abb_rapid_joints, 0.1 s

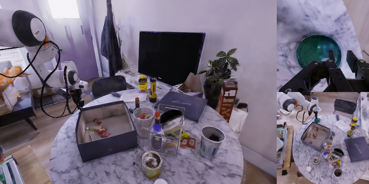R joints 38 48 5 -96 -8 145 48, 483 452 33, -1 -1 -100, 1 100 -1, 29. Camera 140 -434 571, 67 59 -45, 65 -76 -4
MoveAbsJ [38.4,48.5,4.7,-96.5,-8.1,145.1,48.0], vmax, fine, tool0;
g_MoveTo 29.4;

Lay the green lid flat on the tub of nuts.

MoveAbsJ [38.6,51.3,4.4,-93.4,-8.4,145.4,48.1], vmax, fine, tool0;
